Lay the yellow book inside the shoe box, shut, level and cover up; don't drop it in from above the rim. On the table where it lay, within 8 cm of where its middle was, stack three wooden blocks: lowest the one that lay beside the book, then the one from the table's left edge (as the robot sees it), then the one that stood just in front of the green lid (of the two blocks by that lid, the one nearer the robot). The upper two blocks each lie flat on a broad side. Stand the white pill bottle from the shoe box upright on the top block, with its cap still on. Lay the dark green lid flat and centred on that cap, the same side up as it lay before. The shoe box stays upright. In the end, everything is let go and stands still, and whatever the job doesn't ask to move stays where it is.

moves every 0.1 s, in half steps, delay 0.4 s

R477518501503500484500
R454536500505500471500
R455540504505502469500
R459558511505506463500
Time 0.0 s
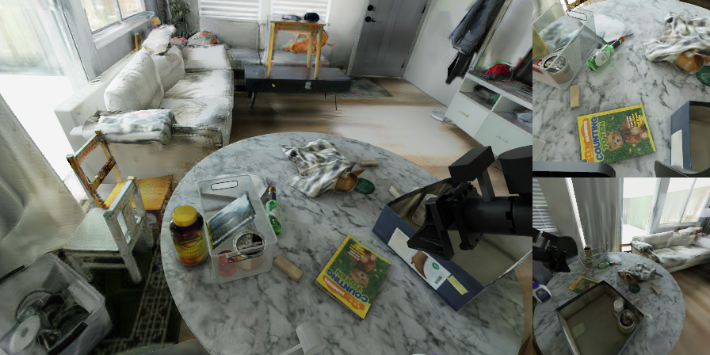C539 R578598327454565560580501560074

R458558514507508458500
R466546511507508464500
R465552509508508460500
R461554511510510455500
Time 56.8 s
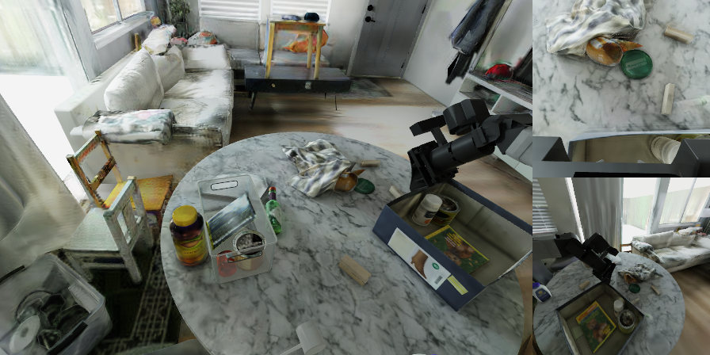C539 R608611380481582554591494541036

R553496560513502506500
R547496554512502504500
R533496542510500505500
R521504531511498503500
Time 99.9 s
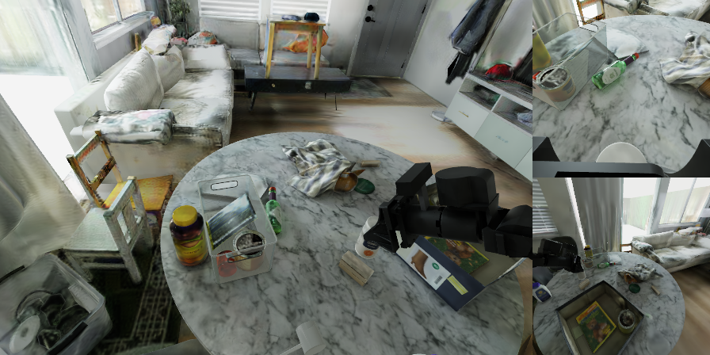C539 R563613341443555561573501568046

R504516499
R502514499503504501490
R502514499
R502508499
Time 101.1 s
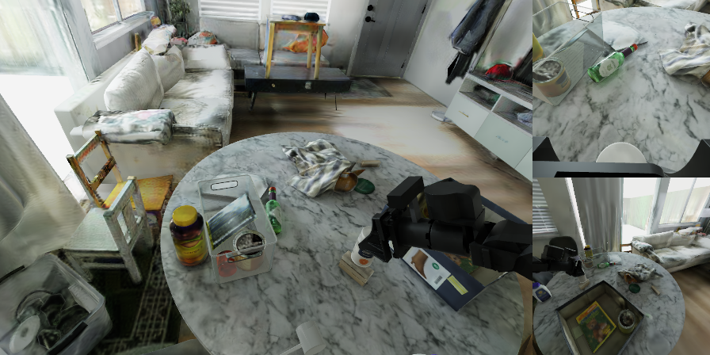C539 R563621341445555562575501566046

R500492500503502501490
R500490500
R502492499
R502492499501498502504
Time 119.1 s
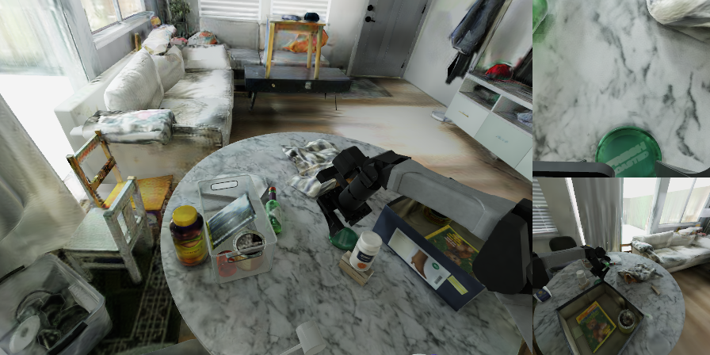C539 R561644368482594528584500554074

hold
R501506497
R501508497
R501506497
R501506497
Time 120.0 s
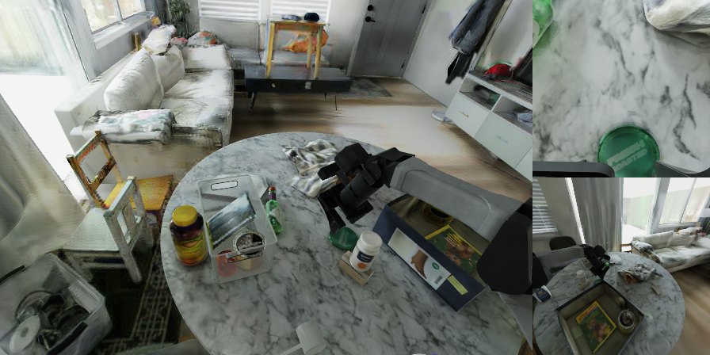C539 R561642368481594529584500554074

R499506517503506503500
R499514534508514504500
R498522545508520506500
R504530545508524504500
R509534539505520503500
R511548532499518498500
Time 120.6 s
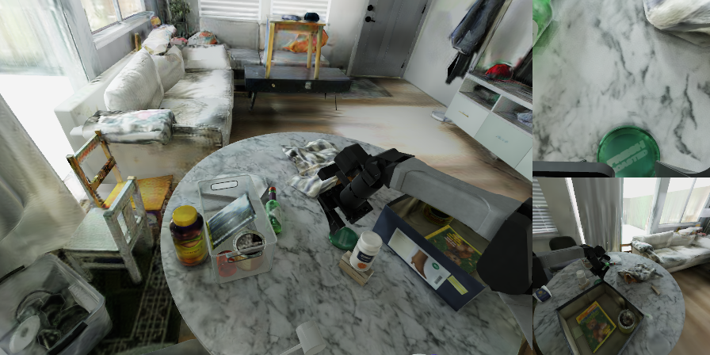C539 R560642369480593530585501553074

R512558523496514495500
R511558520496512495500
R509558514496508495500
R511556509494506494500
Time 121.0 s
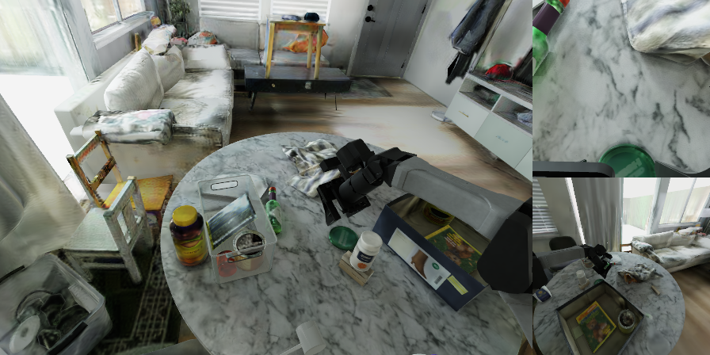C539 R559640375478590538589502546074

R516562503491504492500
R515568501491504490500
R515572501491504490500
R516576499488504489500
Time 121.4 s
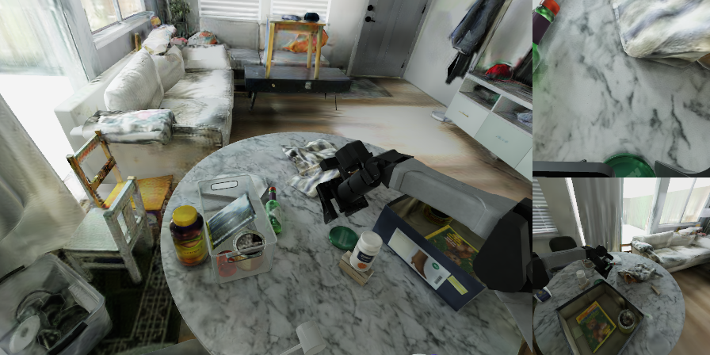C539 R558642377478589541591503542074

R518572496488504489500
R516566497489504491500
R516558497491504490500
R516556497491504490500
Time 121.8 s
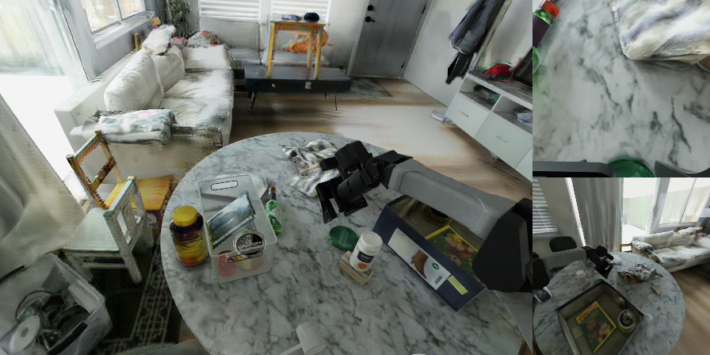C539 R558643378478588541591503542074

R516556499491504490500
R516556499491502490500
R514550498491502492500
R511528501496502495500
R504504501
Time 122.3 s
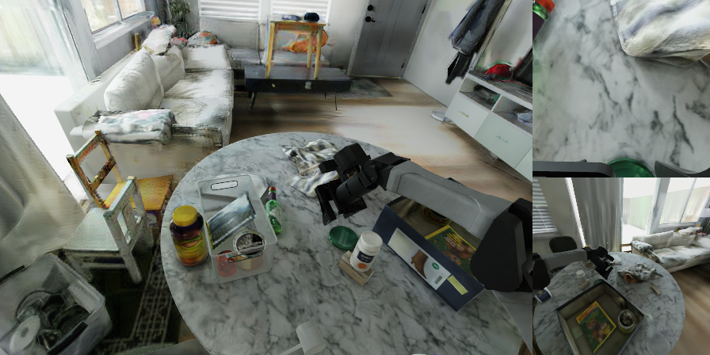C539 R558645378479589540591503542074

hold
hold
hold
hold
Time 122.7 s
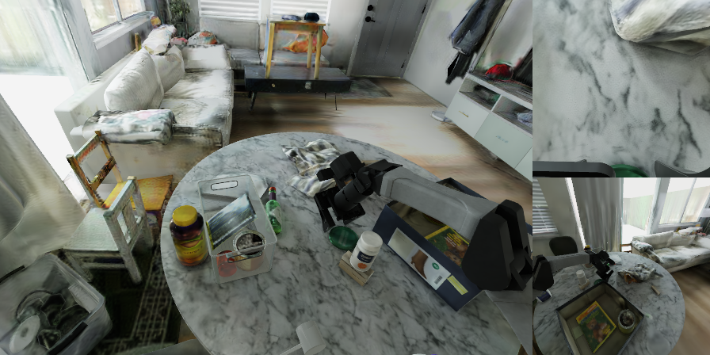C539 R560652377482591537591501541074

R504500494496502499500
R509502489494502500500
R510502484493502498500
R511502482493502498500
R513502475491502497500
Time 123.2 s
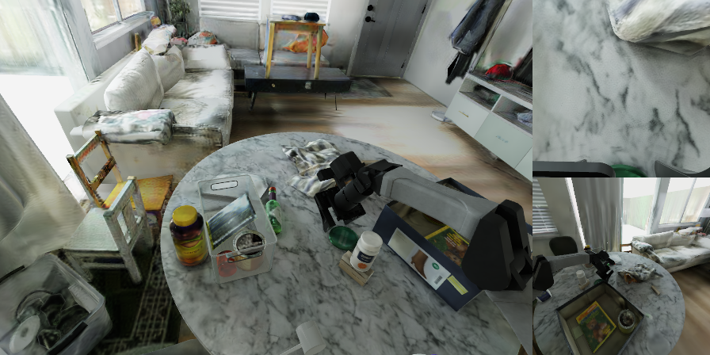C539 R560652377483591537592500540074

R515502470491502497500
R515502468491502497500
R516502465488500496500
R515502468488500496500
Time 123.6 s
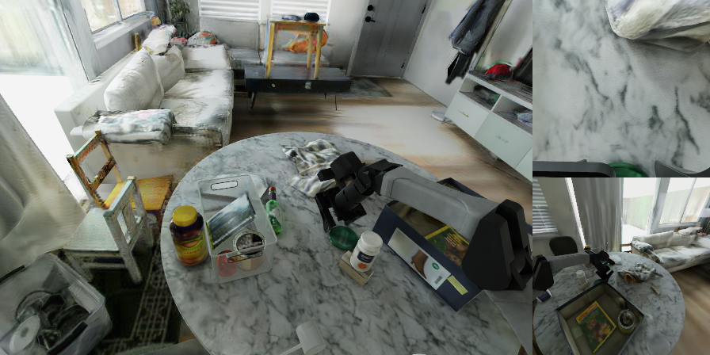C539 R561652377484592537592501539074

R513502468491500497500
R512502471491498497500
R511502469491498497500
R509502470491498497500
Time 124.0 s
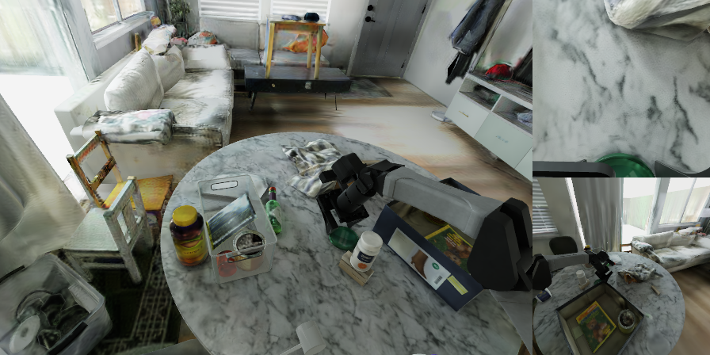C539 R562652374485593535592501538074

R509502470491498497500
R506502475493498498500
R505502477493496498500
R504502480493496498500
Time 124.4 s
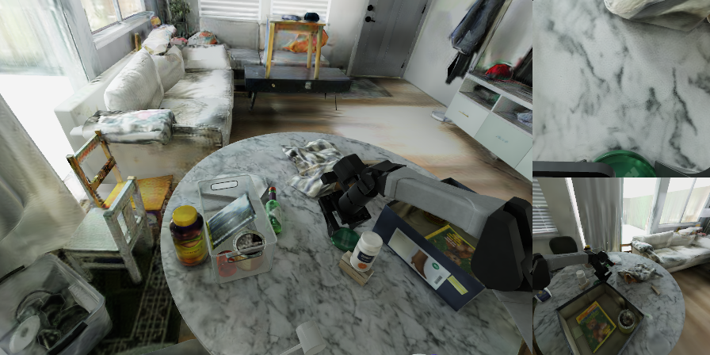C539 R563652372486593533593501537074

R505502482493496498500
R503502482495496497500
R501500485496496499500
R500502487
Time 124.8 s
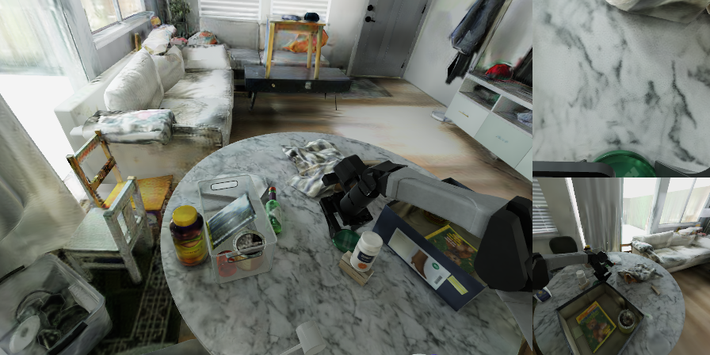C539 R564652371487594532593501537074

R498500492
R498500494
hold
hold
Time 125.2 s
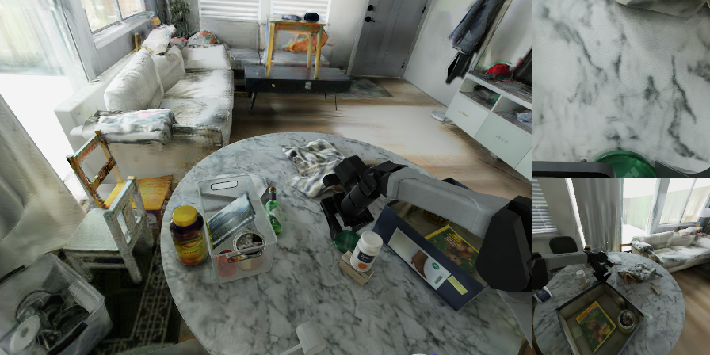C539 R565652370487594530593501537074

hold
R498500501500498500495
R500500500500500500495
R501500502500500500495
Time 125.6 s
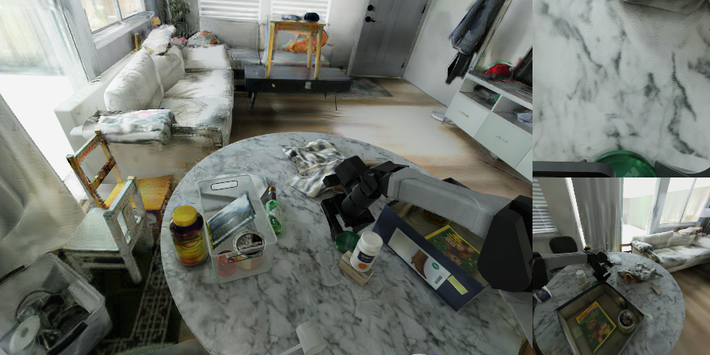C539 R565652369488595530593501537074

R499500503500502500495
R499500503500502500495
R499500503500502500507
hold
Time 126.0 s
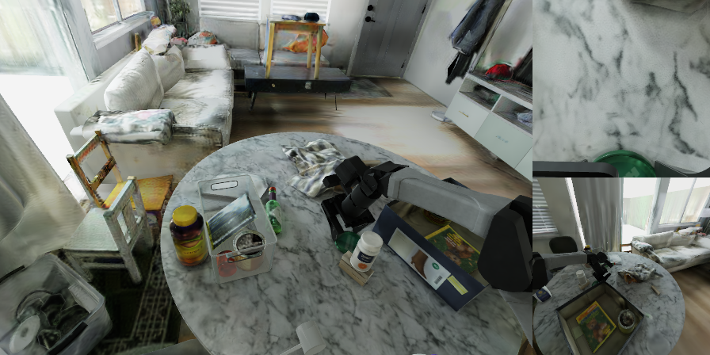C539 R565652369487595529592501538072

hold
R497500505
R496500506
R496500506
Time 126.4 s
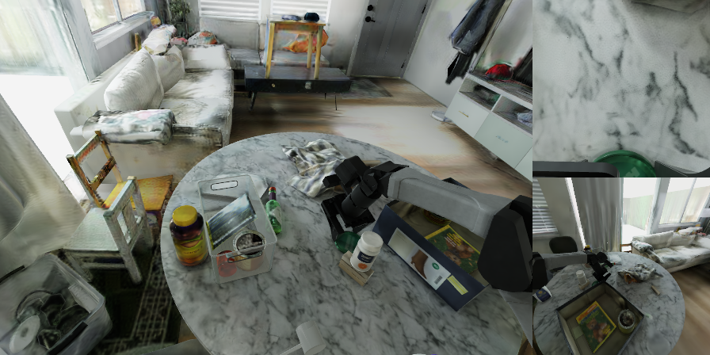C539 R565652369487595529592501538072

R496500506
R496500508
R496500508
R496500506
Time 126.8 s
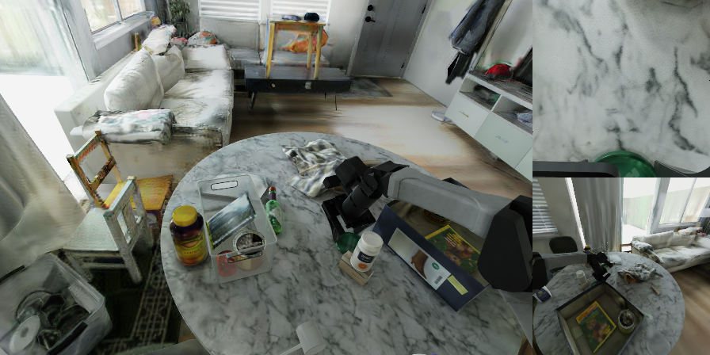C539 R566652368488595528592500538071

R496500506
R497500505
R497500503
hold
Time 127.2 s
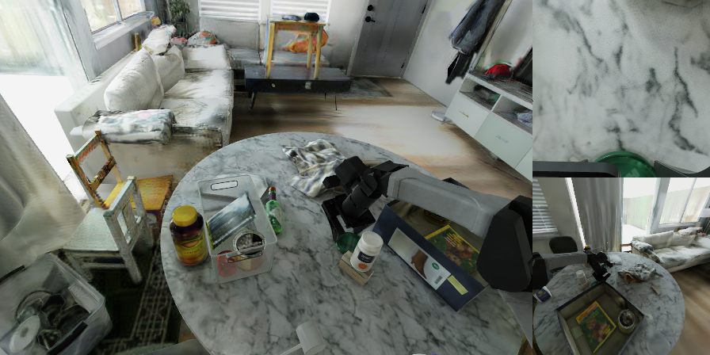C539 R566652368488595528592500538071

hold
hold
hold
hold
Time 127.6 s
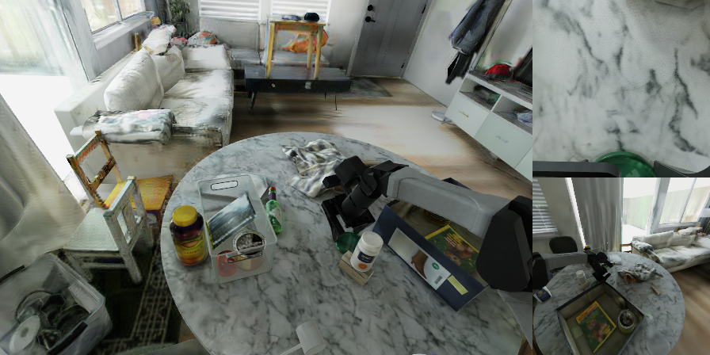C539 R566652368488595528592501538071

R502484499
R502470499
R500428500508500504500
R496388506518498509500
R497360503523498513500
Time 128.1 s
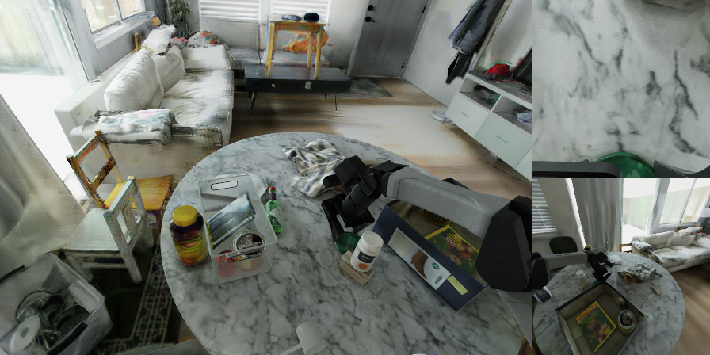C539 R565652369488595528593501538070

R497326505532498519500
R498342507529498518500
R500342500529498518500
R503352497528498516500
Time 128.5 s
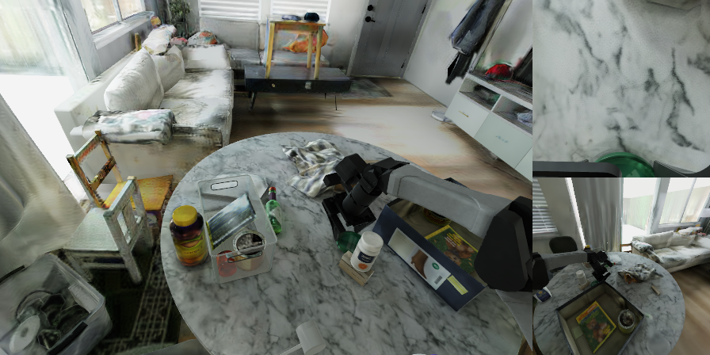C539 R566650368488596527593501538070

R504346492528498516500
R506330492533498517500
R506356492528500514500
R508352491528500516500
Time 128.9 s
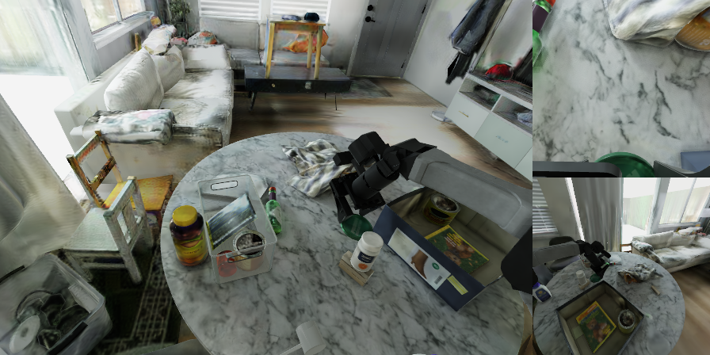C539 R565632369482591538593503538070

R508350487528498516500
R504358473525494513500
R500362462522490510500
R491396435511478501500
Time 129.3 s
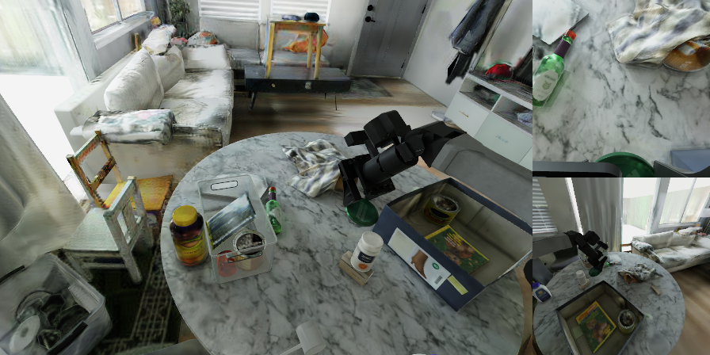C539 R565616370476585548592505538070

R483428415502470493500
R485450429502472493500
R485468434498470492500
R492480429492470488500
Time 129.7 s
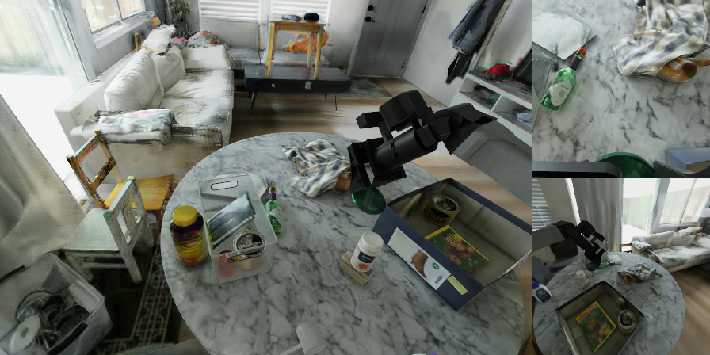C539 R565603368473581552592505539070

R495478441494474489500
R487494454495476491500
R490516463492480490500
R495530466487482487500
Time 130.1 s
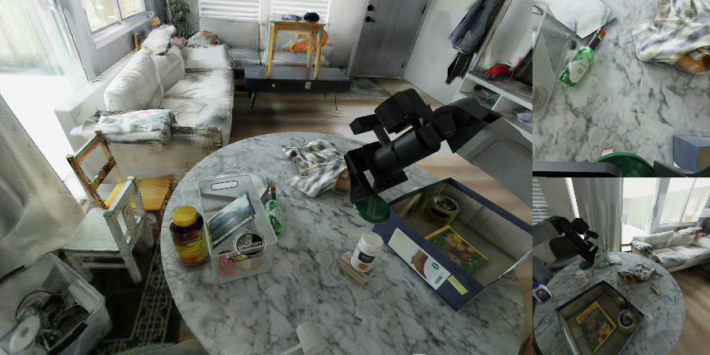C539 R562603357473586543587503550070

R498536469487484485500
R500528475490486489500
R500522481493490492500
R503518482494490494500
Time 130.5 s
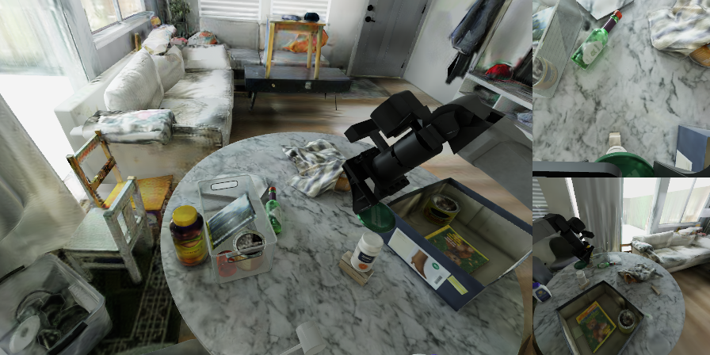C539 R560602350473589537582501557070

R503518484494492494500
R502518487494492494500
R500518487494492496500
R500522487494492496500
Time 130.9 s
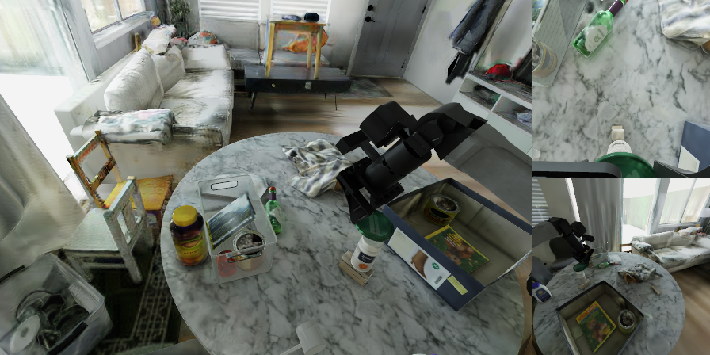C539 R559607348476592531580500560070

R500518487494492496500
R502508487496492495500
R500502487499492496500
R500500487499492498500
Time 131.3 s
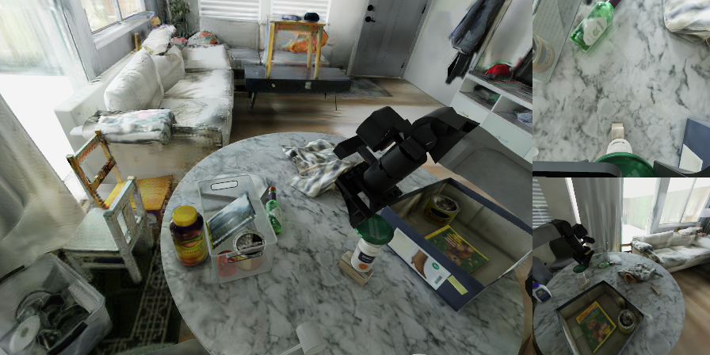C539 R560610347478593529580500560070

R503498489499492498500
R504498488499492498500
R503492491500494500500
R501490491
